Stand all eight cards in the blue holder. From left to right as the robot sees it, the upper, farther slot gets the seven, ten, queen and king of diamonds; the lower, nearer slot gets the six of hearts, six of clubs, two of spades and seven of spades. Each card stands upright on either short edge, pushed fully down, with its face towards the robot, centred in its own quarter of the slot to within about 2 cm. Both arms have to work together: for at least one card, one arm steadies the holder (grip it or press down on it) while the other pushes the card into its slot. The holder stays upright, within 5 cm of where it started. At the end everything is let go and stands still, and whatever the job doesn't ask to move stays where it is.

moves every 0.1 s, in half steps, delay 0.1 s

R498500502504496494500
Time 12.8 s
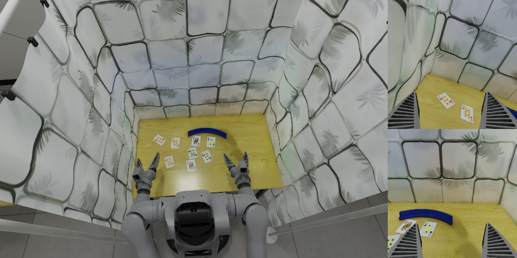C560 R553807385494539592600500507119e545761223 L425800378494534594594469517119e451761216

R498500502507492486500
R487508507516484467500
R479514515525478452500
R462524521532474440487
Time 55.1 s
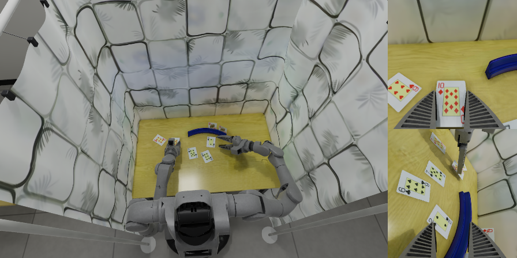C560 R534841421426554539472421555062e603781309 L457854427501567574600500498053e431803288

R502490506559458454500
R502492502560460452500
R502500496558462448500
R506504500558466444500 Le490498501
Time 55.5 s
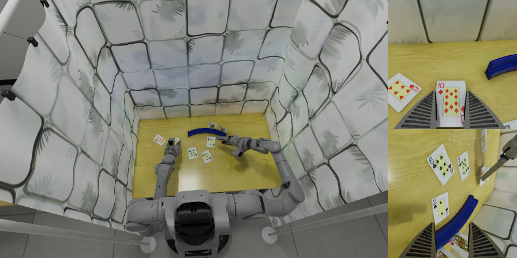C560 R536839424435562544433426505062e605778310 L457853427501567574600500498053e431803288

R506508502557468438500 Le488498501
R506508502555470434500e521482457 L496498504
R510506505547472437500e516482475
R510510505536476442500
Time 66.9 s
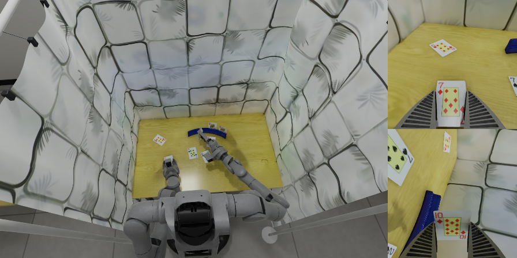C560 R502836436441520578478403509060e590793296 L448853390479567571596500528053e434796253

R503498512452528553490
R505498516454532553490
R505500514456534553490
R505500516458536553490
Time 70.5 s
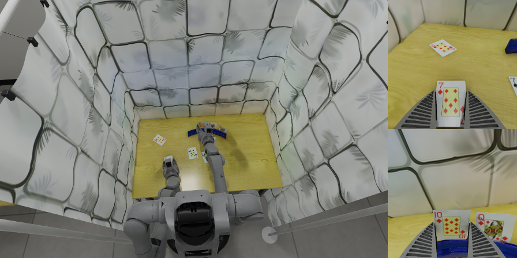C560 R505839453485549586598518508060e526799298 L448853390479567571596500528053e434796253

R498500504
R494502502
R492502501
R492504499
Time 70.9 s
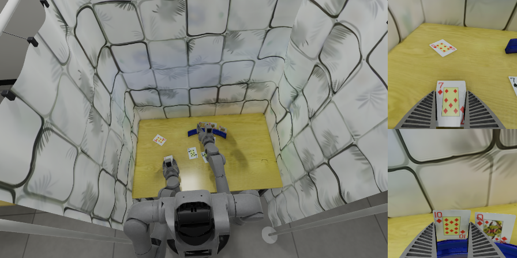C560 R506840454485549586598517507060e529800298 L448853390479567571596500528053e434796253

R492506499e518506499
R492510499e520506499
R498508502
R494506502
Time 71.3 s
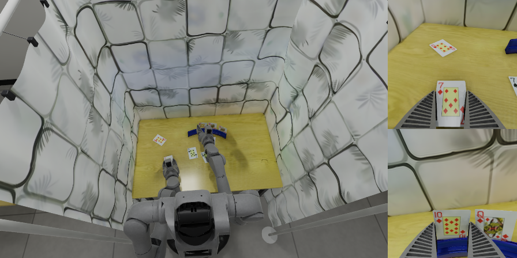C560 R506842454485549586598517507060e531801298 L448853390479567571596500528053e434796253

R492504501503498490490
R492504499503498482490
R498502502504498478490
R500504502504500478490
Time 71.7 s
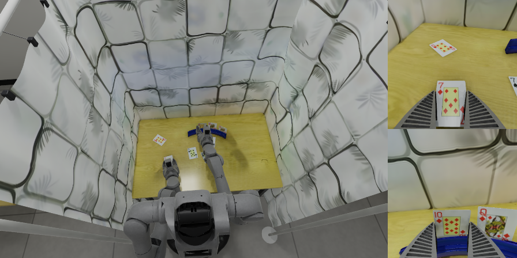C560 R505843454488549586599510508060e531801298 L448853390479567571596500528053e434796253

R500502502501500484490
R500500502501498490490e510502507
R500500502500498494490e512502505
hold
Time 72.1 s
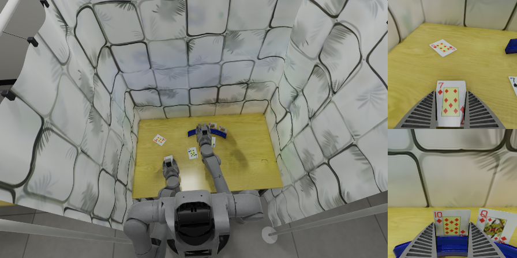C560 R506844454493549587600501508060e532801299 L448853390479567571596500528053e434796253

R494498500
R492498499
R494498500
L500500500500500500504
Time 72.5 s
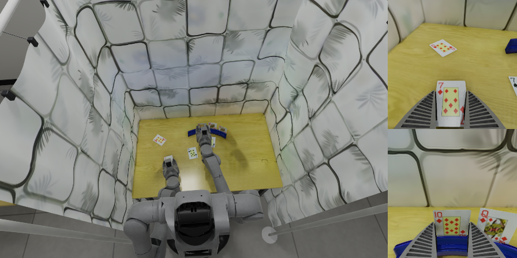C560 R505844454493549587600501508060e532801299 L448853390479567571596500528053e434796253

L500500500500500500490
hold
R500500500500500498514 L500500500500500500504
R500500500500500498504
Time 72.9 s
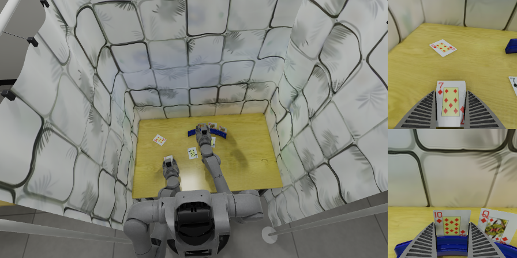C560 R505844454492549587600500509061e533801299 L448853390479567571596500528053e434796253

hold
hold
L500500500500500500490
hold
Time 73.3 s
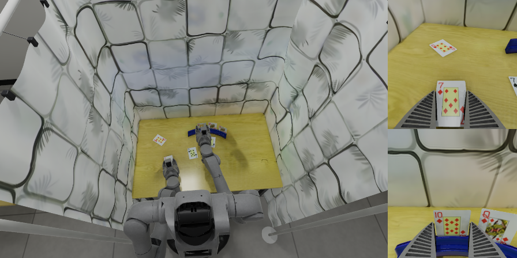C560 R505844454493549587600500509063e533801299 L448853390479567571596500528053e434796253

L500500500500500500504
R500498496500498498500 L510496507502504500500
R501496490500498494500 L521492512502508500500
R502490478501494488500 L550490530504514500500
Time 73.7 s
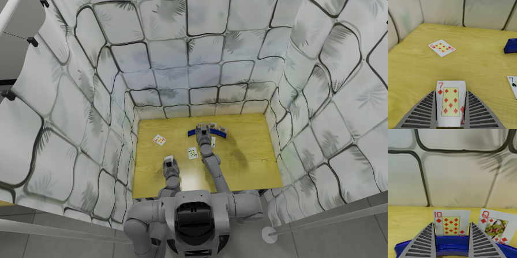C560 R505844454493549587600498509063e534801299 L449853391480567572596500526053e434797254

R504490468501490482500 L573492543506518500490
R515488461515474485500 L582496556508522503504
R523488456527462490500 L586496566510522503500
R539494455533454490500 L585494574512524501500
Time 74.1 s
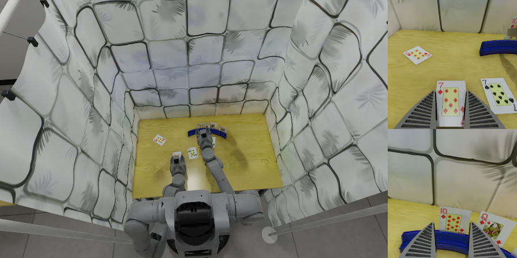C560 R505840448485543589597488522063e545803293 L464852399490564576599500513053e432800262

R545498459533450490500 L583494578512526501500
R547502459529444488500 L572496581512522501490
R545502461527440484500 L566494583512516501490
R548500469526438474500 L549494574512508501504
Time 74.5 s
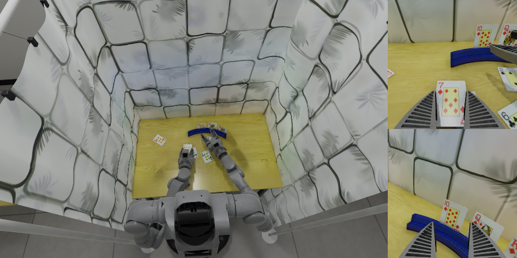C560 R512839440453526585581473553063e573800287 L481852414503558581600500497053e431803276

R550496475526436466500 L538494563510500501500
R549486485531436456500 L526496552506494498500e541504537
R547486489534436448500 L519496547506490498500
R539486489538440445500 L515498541506486498500
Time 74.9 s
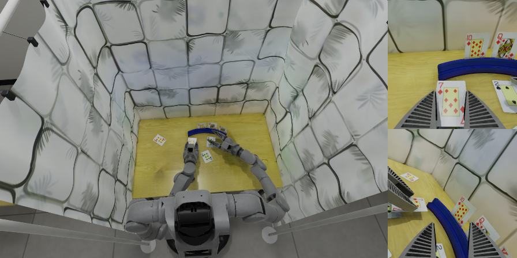C560 R520841433426529560538445574063e590792301 L488852425502554584600500497053e436804286

R538482497544444445500 L513498537504484498500
R530484494546448445500 L510498535504484498500
R530482498550452445500 L506498534504482498500
R524484496552456448500 L502500528504482500500
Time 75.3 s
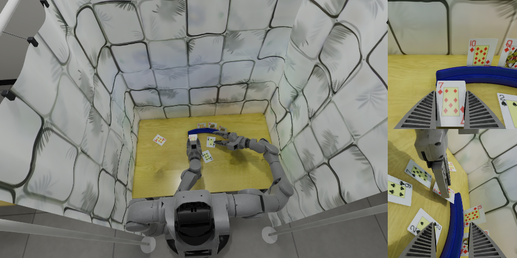C560 R527841430421545542488422561063e595785317 L490852431494551586600500507053e444803291

R521486493554458450500 L500500524504484500500e523492538
R519486493556462450500 L501502518502488498500e512494533
R517492487556466448500 L499502516502492498500
R517500485554472446500 L501502510
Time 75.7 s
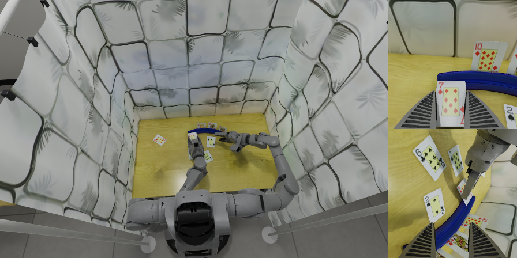C560 R533839430430559539443420518063e600779320 L489853435484550585598500518053e449802297

R515504483552476446500e531488428 L500504504
R515508483550478439500e525488430 L498502502500500500514
R512514479549482437500 L498502502500500500514
R509510485540486441500 L498502502500500500509
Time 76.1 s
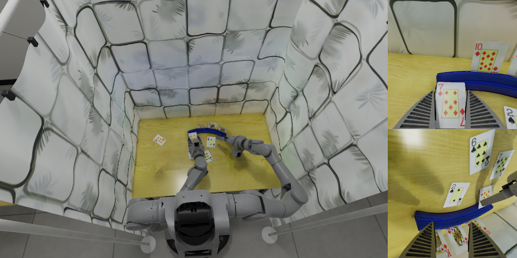C560 R538839430453567557412459475063e607776307 L490854436483549585598500520060e450802298

R507510484530490446500
R503506490519492461500
R500500496510496477500
R504498500505498488500
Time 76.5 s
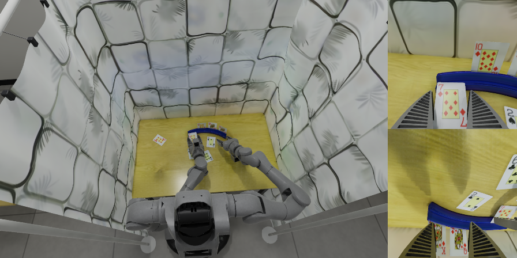C560 R540841428472568568406496465063e609775302 L490854437483549585598500520065e450802298

Le493500508
Le493500508
hold
hold
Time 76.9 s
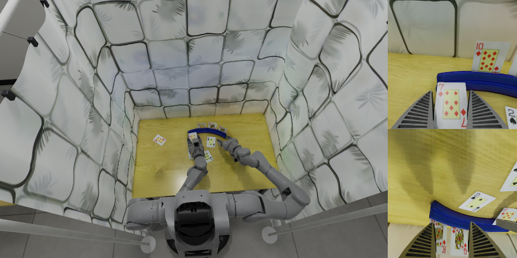C560 R541841428474568568407500464063e609775302 L489854437483550585598500520065e449802299

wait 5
L500494498
L500488496
R494498502498504498500 L489474483
R486498499494506498500 L478464470
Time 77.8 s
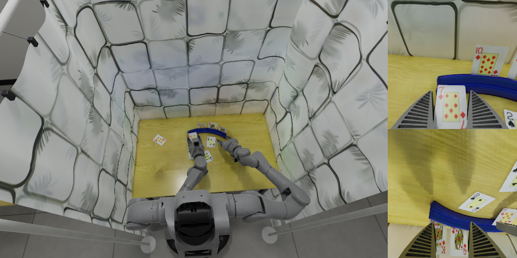C560 R541841428475568569406501465063e608776303 L489851437483549586598499520065e448802298

R454498497490508501505 L442464448500500502514
R438498502486512499505 L411466432500500502515
R409496510482512499500 L389476426494502502518
R392494520482510499500 L385478428492504499512e447496404
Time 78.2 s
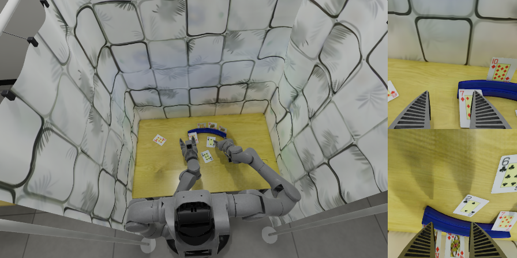C560 R534843426482576563404501472067e599783311 L475842427482548586598499521081e440803286

R378496529486506501500 L398480437494512502506e434488409
R371504531488502503500 L416488442496520502500
R369512531498502506500 L447494458500518502500
R369518531510502507500 L474498468500514502500
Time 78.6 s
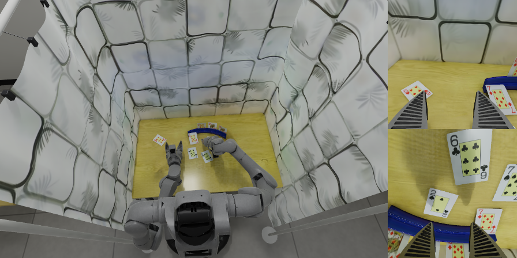C560 R512846431486582556403499477067e577792326 L456837417490550586599499512089e427801270

R392522526517502509500 L491500483500508500500
R410522520519502511500 L497500492
R443522510514504507500 L500502496
R464520501510502505500
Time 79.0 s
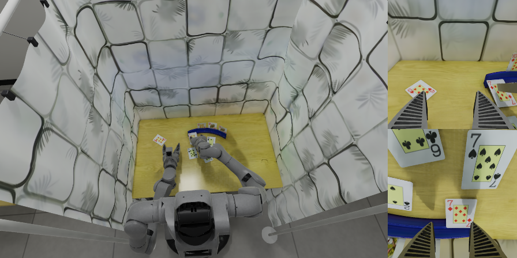C560 R494849437484574565402498478067e566796326 L453837414494550586600500507089e421799266

R482510501506500504500
R492508495
R498504498
hold
